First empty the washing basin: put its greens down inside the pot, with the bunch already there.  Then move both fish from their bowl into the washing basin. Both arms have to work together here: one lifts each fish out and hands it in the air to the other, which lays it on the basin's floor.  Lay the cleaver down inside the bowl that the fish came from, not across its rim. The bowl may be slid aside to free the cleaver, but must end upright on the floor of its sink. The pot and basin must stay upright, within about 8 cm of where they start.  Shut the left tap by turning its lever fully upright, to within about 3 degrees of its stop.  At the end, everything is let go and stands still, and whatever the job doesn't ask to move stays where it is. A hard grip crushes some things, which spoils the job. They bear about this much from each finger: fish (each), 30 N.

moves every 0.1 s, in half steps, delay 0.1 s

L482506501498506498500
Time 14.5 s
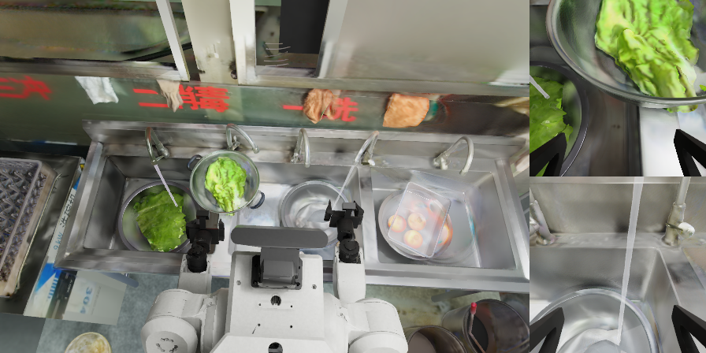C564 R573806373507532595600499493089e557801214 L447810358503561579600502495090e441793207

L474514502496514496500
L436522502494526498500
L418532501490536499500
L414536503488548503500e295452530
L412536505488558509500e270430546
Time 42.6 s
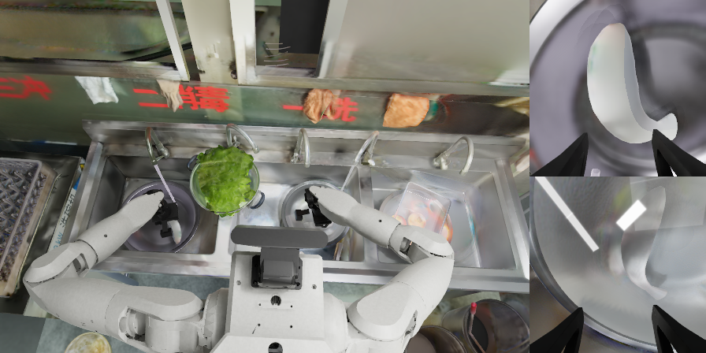C564 R563852368527595483494519598056e625767310 L399854372503600497402502478051e354744291

L496504500500500502505
R500500500 L500500500500500500505
L500500500500500500505
L500500500500500500505
L502502498500500500505
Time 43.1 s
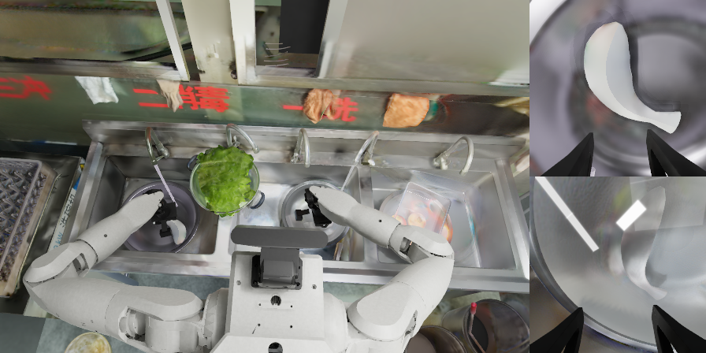C564 R563852368527595483494519598056e625767310 L398854372502600497402502478043e354744291

L502500498500500500505
L502500498500500500505
L500502500500500500505
L500502500500500500505
L500500500500500500505
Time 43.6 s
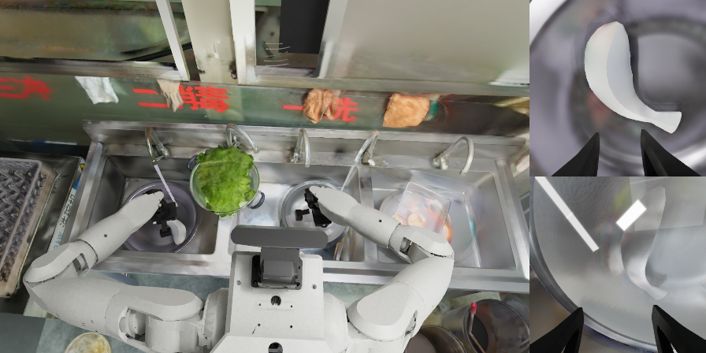C564 R563852368527595483494519598056e625767310 L398854372502600497402502478033e354744291

L500500500500500500505
L500500500500500500505
L500500500500500500505
L500500500500500500505
L500500500500500500505
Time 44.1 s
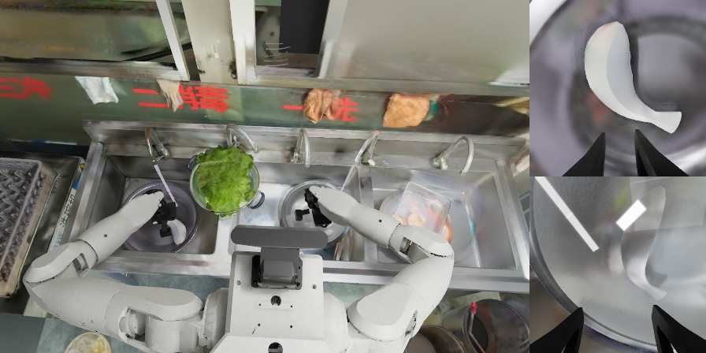C564 R563852368527595483494519598056e625767310 L398854372502600497402502478023e354744291

L500500500500500500505
L500500500500500500505
L500500500500500500505
L500500500500500500505
L500500500500500500505
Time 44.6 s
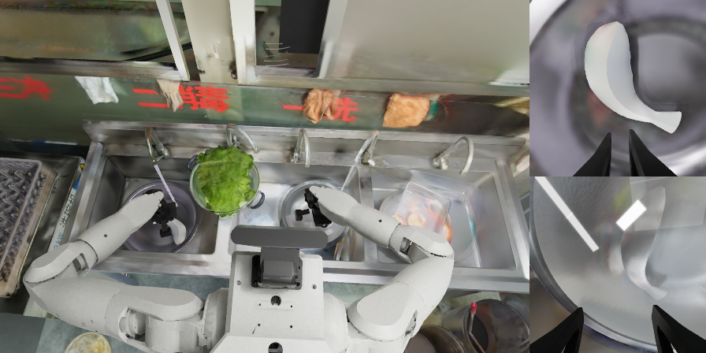C564 R563852368527595483494519598056e625767310 L398854372502600497402502478014e354744291

L500500500500500500505
hold
hold
L500500500500500500514
hold
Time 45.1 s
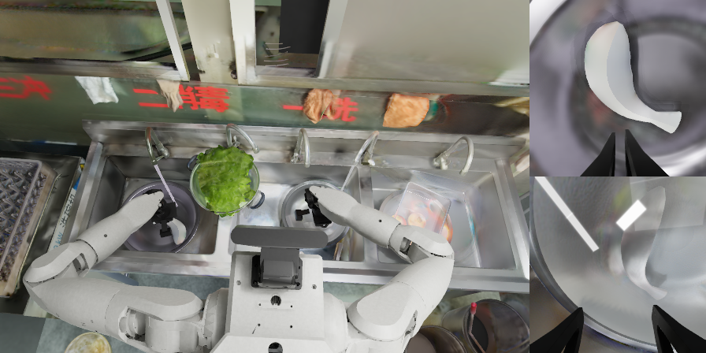C564 R563852368527595483494519598056e625767310 L398854372502600497402502478014e354744291

L500500500500500500495
L500500500500500500490
L500500500500500500493
hold
hold
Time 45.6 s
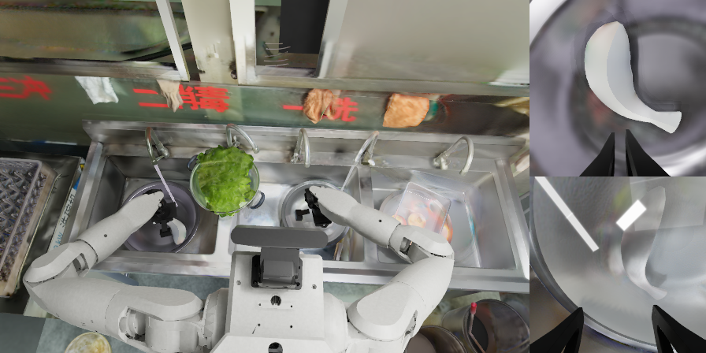C564 R563852368527595483494519598056e625767310 L398854372502600497402502478009e354744291

hold
hold
L502508498498496498540
L504516496496490494540
L506522496494486492540
L510526495493486490538
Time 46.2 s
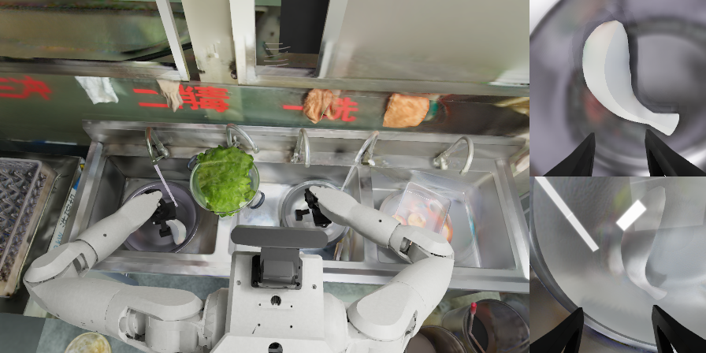C564 R563852368527595483494519598056e625767310 L397856373505600496404503472054e355745292

L516528493493486490526
L514530491493486490510
L512528493493486490500
L510528495493486490500
L510536495495488490500
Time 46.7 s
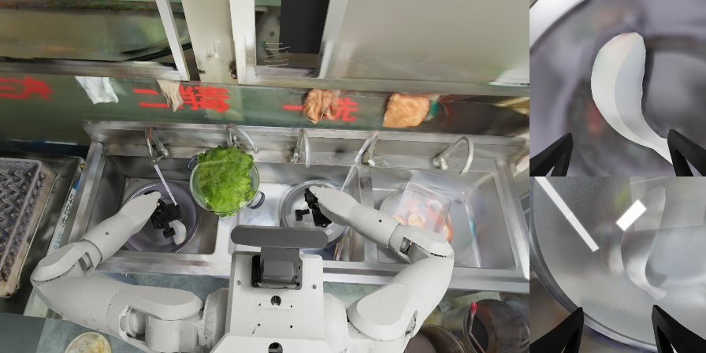C564 R563852368527595483494519598056e625767310 L399862371513599492408509462079e357749293

L510546495496490492500
L508558494496494496500
L508562496
L510552497e519524517
L506542496e515516515
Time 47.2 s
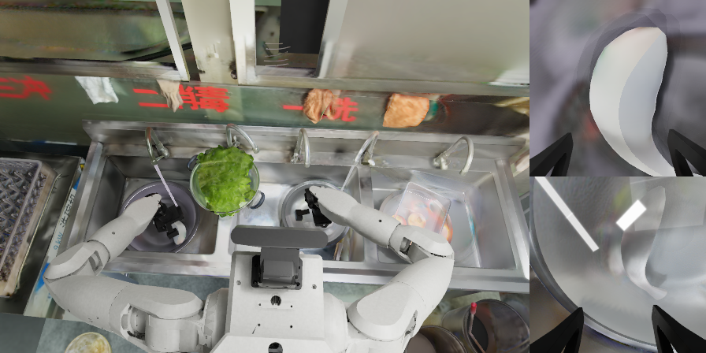C564 R563852368527595483494519598056e625767310 L400873372518598491411513455079e361755294

L502528502
L503518512
L503508510502498500495
L502504502500500498495
L502502500500500498491
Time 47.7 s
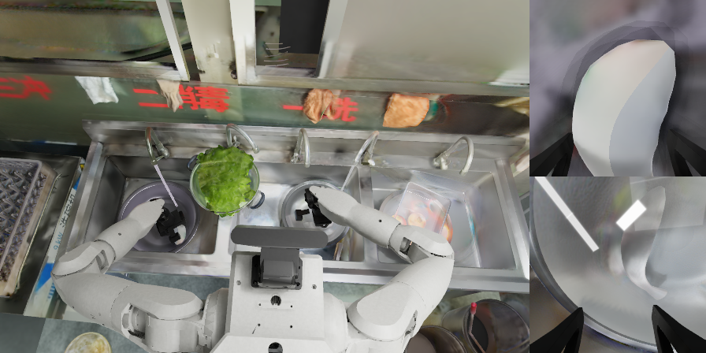C564 R563852368527595483494519598056e625767310 L401880370518598490411512455075e363758296

L500500500500500500491
L502500500500500500491
L502500498498500500491
L500500498498500500491
L502500500500500500491
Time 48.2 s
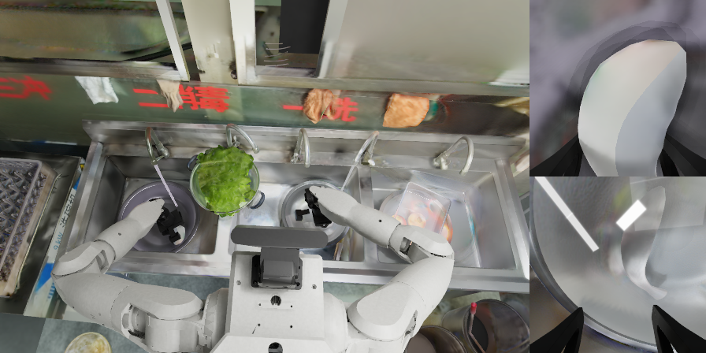C564 R563852368527595483494519598056e625767310 L401880370518598490412512455060e363758296

L500500500500500500491
L500500500500500500491
L500500500500500500495
L500500500500500500495
L500500500500500500495
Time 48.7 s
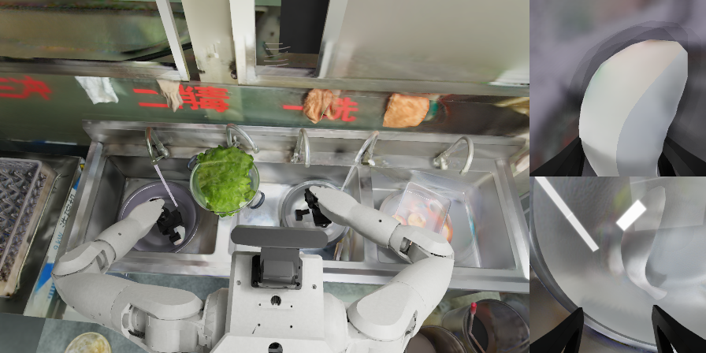C564 R563852368527595483494519598056e625767310 L401880370518598490412512455056e363758296

L500500500500500500506
hold
hold
R504520502500498502500 L500484500
R510538503500498504500 L498468502
R516568503498496506500 L492456506502502502500
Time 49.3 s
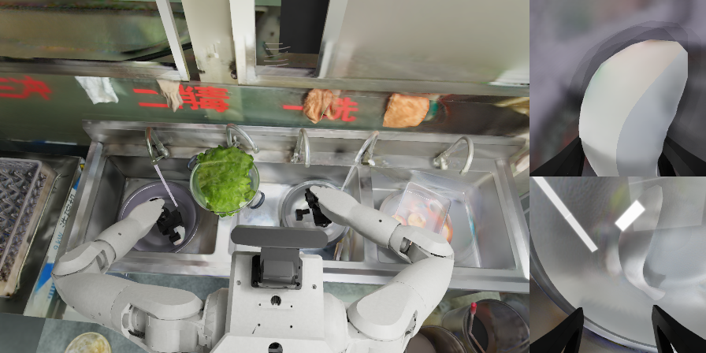C564 R564854369526595484493518598056e624767309 L401879370518598489411511455057e363758296

R518590499496496508500 L485450515506504504500
R512590495496498506500 L475464525510508507500
R499580490496498504500 L474480528515510509500
R494560494 L479498521513512509500
R492548498 L487508515510510507500
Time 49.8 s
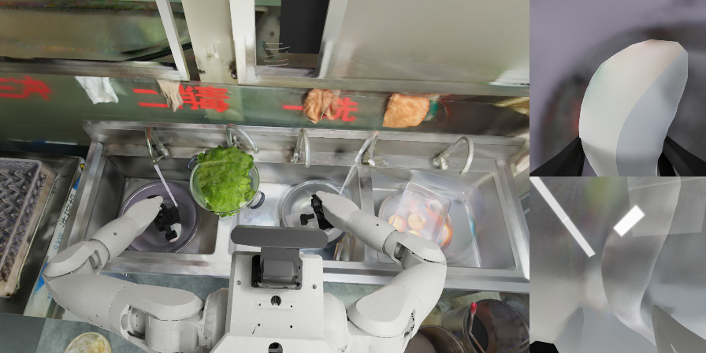C564 R569874369523596483491519598056e620774305 L397873373512599495408509463057e361754295

R492534500 L493524510506506504500
R494528498 L496536506
R496516498 L500536504
R496508498 L504530502
R496506498500498500495e494510492 L502514504502500500522
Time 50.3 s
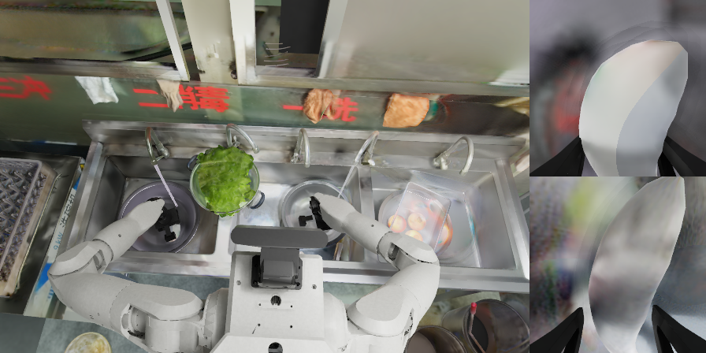C564 R568879370523596483491519598056e617777305 L396879374510600497406508466057e362756296

R496506498500498500495e494510492 L500504502502500500522e500496508
R496508492498500500491 L502500502500498500513e498494506
R498504496500500500491 L498494508
R498502494498500500491 L500496506
R498502494498500500491 L498498502
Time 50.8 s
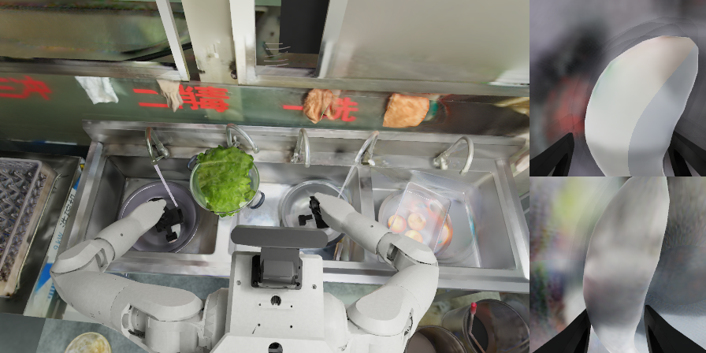C564 R568879371523596485491517598042e616778305 L397880375510600498406508466077e363757297

R500502496498500500491
R502500500500500500491
R502500500500500500491
R502500500500500500491
R502500500500500500491
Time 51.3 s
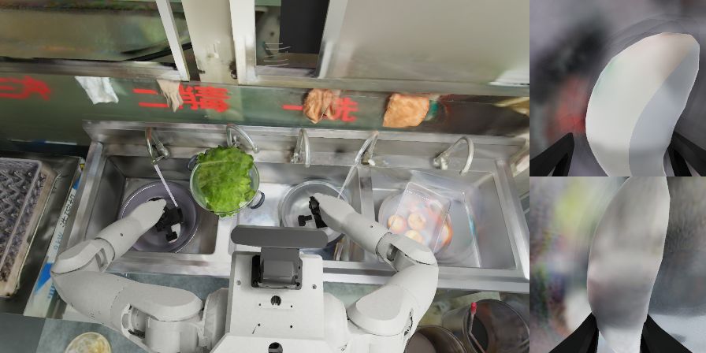C564 R568879371522596484490518598029e616778305 L397880375510600498406509466077e363757297

R502500500500500500495
R502500500500500500495
R500498500500500500495
R500498500500500500505
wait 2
R498484500 L500482498
R500470500 L500460498
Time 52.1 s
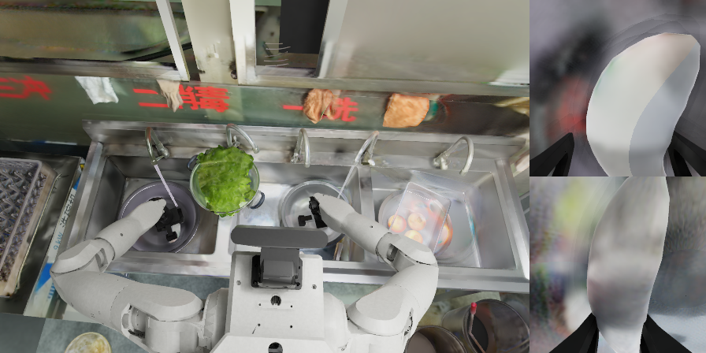C564 R568879370522596484490519598029e617778304 L397880375510600498407508466077e362756297

R498454506 L494424494
R505442512 L486398493
R511446515 L478384493
R507452520 L471382492
R503468518 L477412489
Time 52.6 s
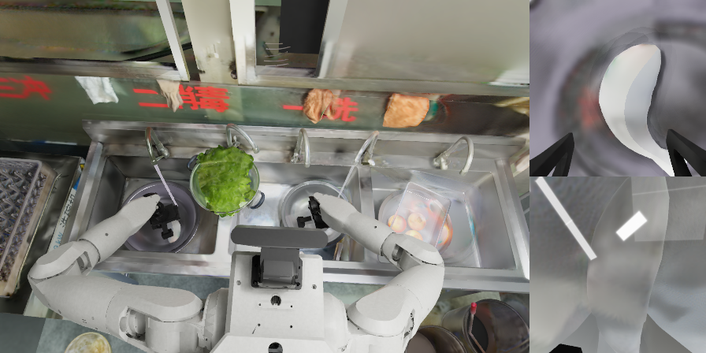C564 R566870367522596481489522597029e620775304 L395857372510599498407509465077e355744292

R503482516 L483440491
R503492514 L492472494
R503492514 L500492496
R503492514 L504500498
R503492514
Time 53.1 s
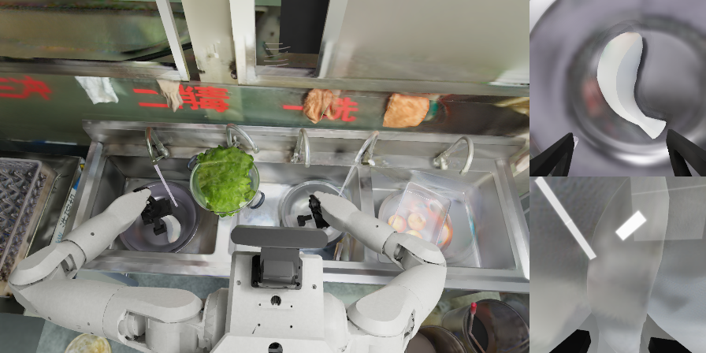C564 R566869367522596482489521597029e621774304 L392848373509600500407508464077e351736289

R503492512
R503494510
R500498504
R500500502
hold
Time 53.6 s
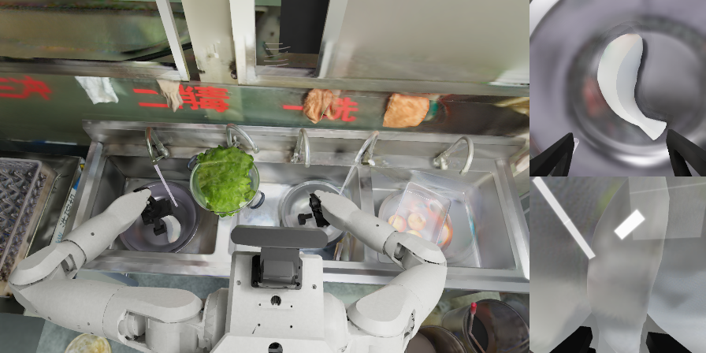C564 R566868369522596483489520597029e621774305 L393848373509600500407508465077e350736289

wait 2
L500482498
L502464498
R498482500 L515432491490494497495
R496462500500500502500 L517408485482488497495
R482442497505504516500 L539384488477478489491
R472434498510508527500 L559376484475472485491
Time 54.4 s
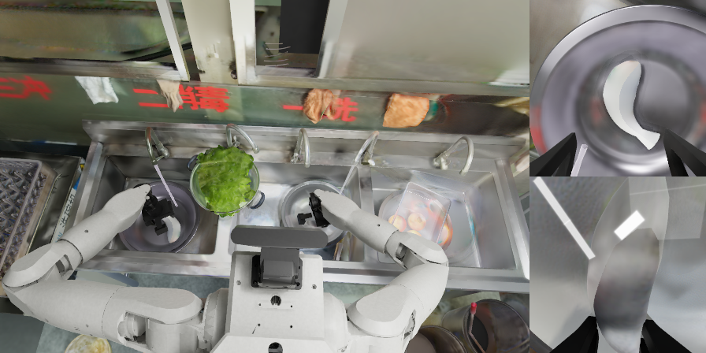C564 R564862369518597484489519598029e624772303 L400833367514598486410507457070e349732288

R463426486510510539500 L569392478473466482491
R456426473509510546500 L571408480477462479491
R450426461509510548500 L569422480477460477493
R448424463509510548500 L567428476477460477500
R448424463507512550500 L567432476477460477500
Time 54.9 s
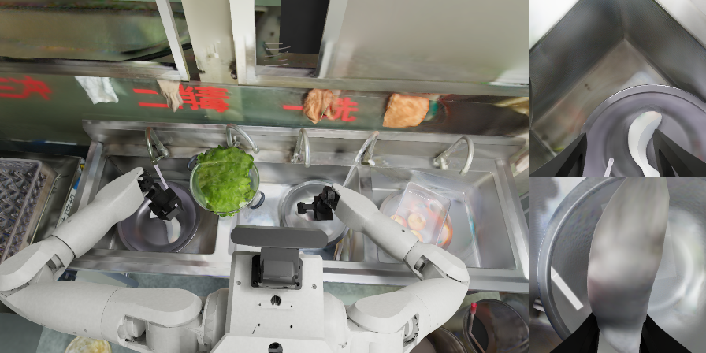C564 R553841369481598495496504600029e633769292 L418811363538589474429510430055e347726288

R450426463507512550500e521506419 L567432476477462477500
R453432459505512550500e517510419 L571432476476462475500
R449434457503512552500e513508419 L575432478476460475500
R460452462500508540500e511504441 L543458487487478487500
R464450466502508540500e511502441 L551466485491480483500
